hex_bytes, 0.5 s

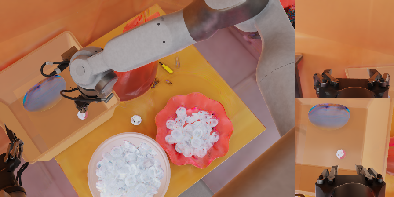R -170 1031 355, -16 99 2, 72 10 69, 43. L -387 867 225, -48 25 84, 86 -2 50, 88. Camera 1138, 0 94 34, 100 0 0

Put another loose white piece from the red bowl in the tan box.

447B5F423998723556990800800800800800800000
